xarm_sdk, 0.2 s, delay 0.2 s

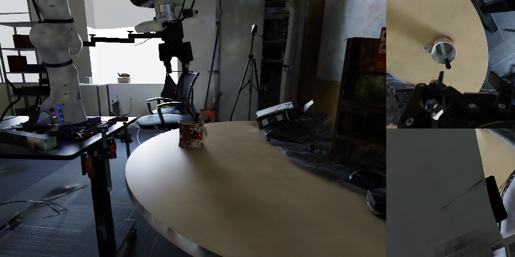R 499 -119 255, 9 17 -98, -74 67 5, 88. Camera 631 -951 269, -9 97 -24, 100 9 0
arm.set_servo_cartesian([499.1, -118.6, 254.7, 177.2, 10.9, -132.5])
arm.set_gripper_position(845)

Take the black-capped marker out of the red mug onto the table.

arm.set_servo_cartesian([545.6, -120.9, 199.7, 178.5, 16.1, -118.9])
